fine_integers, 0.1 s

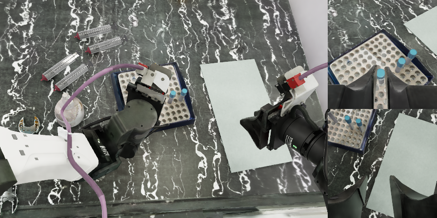R 262 -250 165, 73 46 -51, 53 -85 0, 36. L 339 -49 104, 90 -37 -22, -38 -93 2, 14. Camera 23 15 703, 41 -13 -90, 1 -99 14
26240,-24975,16519,-24125,-6924,-13752,3645,33938,-4920,10437,22313,-4164,17766,1374

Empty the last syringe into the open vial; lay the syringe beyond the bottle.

26237,-24951,16523,-24111,-6932,-13751,3636,33840,-5020,8707,22651,-4384,17572,0
